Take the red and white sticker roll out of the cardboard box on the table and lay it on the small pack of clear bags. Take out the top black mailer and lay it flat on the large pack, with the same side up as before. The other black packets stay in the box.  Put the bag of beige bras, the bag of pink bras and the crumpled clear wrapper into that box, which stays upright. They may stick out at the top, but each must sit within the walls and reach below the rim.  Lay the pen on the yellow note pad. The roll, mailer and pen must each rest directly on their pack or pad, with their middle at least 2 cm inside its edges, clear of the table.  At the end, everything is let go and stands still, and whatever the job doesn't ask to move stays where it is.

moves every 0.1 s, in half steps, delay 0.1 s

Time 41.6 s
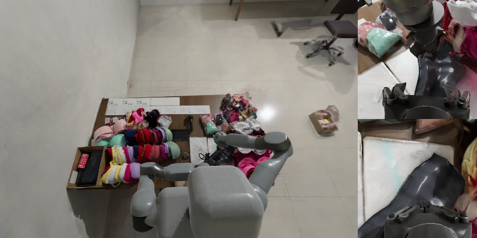C562 R588819341526597501597474503000e623683306 L558802326544576548569506427078e437748293

R478388546513498506500e535456462 L368474507501542526490
R483376566523498513500e552456442 L372492508503546527495e409296585
R497384586532498520500 L368518511506550531500e430306558
R507394604539496525500 L366528521512552532500
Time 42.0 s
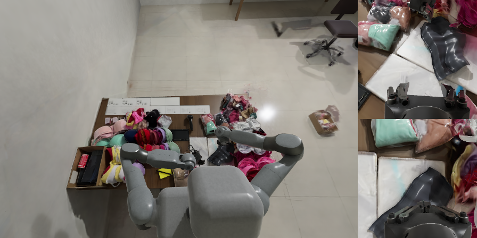C562 R585798352518597514598481503000e630676297 L533800328543584534539516409068e418716310

R514412597537498523500 L377538517510546530500
R517426589534500520500 L387538514509540527500e481394508
R513442572526498517500 L410532513505534521500e500404512
R515452560520500515500 L421528516506528517500
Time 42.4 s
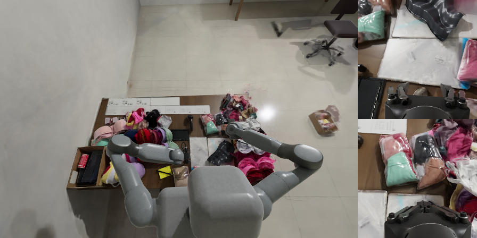C562 R587784370503593536600495503000e639674285 L512807330537589526506526404068e412693313

R512464546515500510500e511488477 L444522513504518513500
R510472534511500505500e504484486 L457516507503512510500e523450513
R508484519506500501500 L479506505501506504500e523460513
R503492508 L489502505
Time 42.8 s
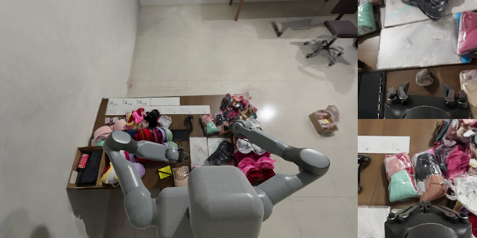C562 R588779377499590543600500503000e641673281 L504810331534591525494528404068e414684314

R502496502
hold
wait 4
L506512503
L509524505
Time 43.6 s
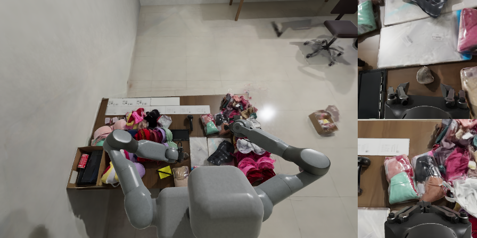C562 R588778377499590544600500503000e641673281 L504811332534591525494529404068e416683316

L515546508e543516524
L521558513e555522527
L517562512
L515560510
